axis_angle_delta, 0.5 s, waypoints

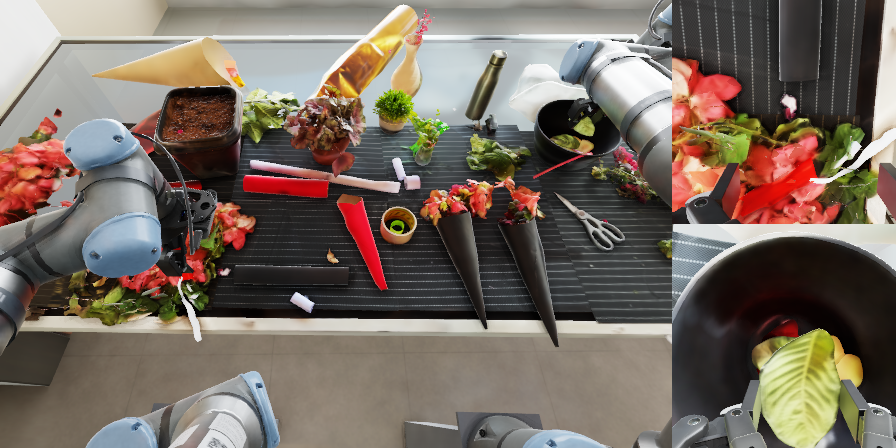R 756 -624 136, 19 -8 -98, 17 -98 11, 56. L 354 315 143, 0 0 -100, -100 -1 0, 88. Camera 74 9 744, 50 2 -86, 3 -100 -1

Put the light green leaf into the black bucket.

right position: 0.5 -0.3 -5.0; rotation: 0.19 0.53 -0.82 0.1; gripper: 4.5
left position: 0.0 0.0 0.0; rotation: -0.13 0.95 -0.28 0.1; gripper: 8.7
